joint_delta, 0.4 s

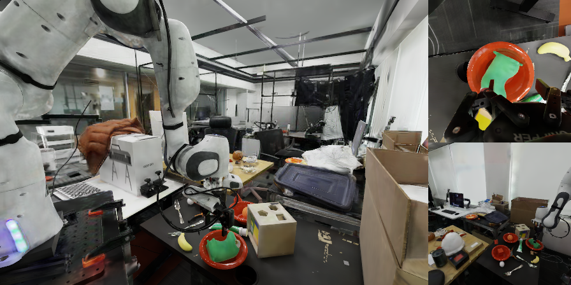R joints -23 43 6 -128 -25 170 -7, 487 -111 116, -2 -1 -100, -20 98 -1, 79. Camera 169 -561 548, 56 81 -20, 82 -57 0

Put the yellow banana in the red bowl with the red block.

R495486512451403536383495
